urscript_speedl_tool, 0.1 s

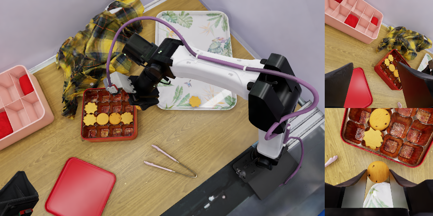R -78 654 221, -53 78 -33, -40 12 91, 41. L -323 462 -37, -58 27 77, 60 -50 63, 84. Camera 752, -1 96 29, 100 1 0

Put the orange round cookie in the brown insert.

speedl(in_tool([0.063, 0.003, 0.043, -0.35, 0.06, 0.37]), a=5) # right
rq_move(162) # right
speedl(in_tool([0.000, 0.000, 0.000, 0.00, 0.00, 0.00]), a=5) # left
rq_move(0) # left
